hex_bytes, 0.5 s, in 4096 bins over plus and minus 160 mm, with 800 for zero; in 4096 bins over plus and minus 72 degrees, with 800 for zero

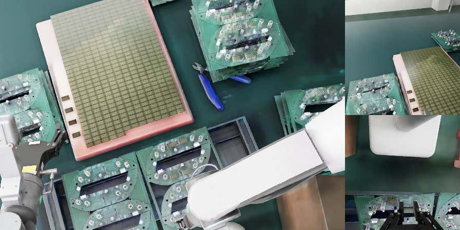R 43 907 66, -7 100 -3, -94 -8 -34, 17. L -265 821 231, -9 58 81, 99 0 12, 70. Camera 992, 0 95 31, 100 0 0

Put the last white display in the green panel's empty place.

8087F2885800800800CD5800800800800800800000
